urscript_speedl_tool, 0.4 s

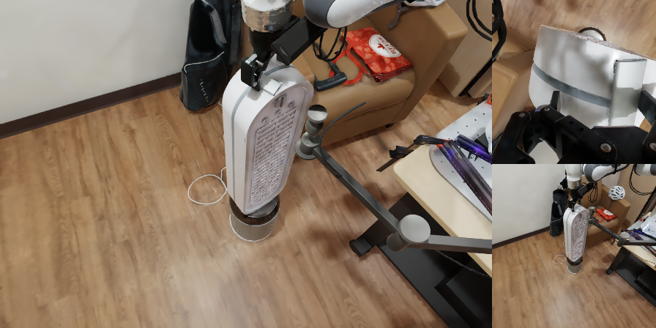R 55 597 526, 9 99 6, -62 10 -78, 88. Camera 946, 1 89 45, 100 -1 0

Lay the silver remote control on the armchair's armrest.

speedl(in_tool([0.001, 0.001, -0.001, 0.00, 0.00, 0.00]), a=5)
rq_move(0)
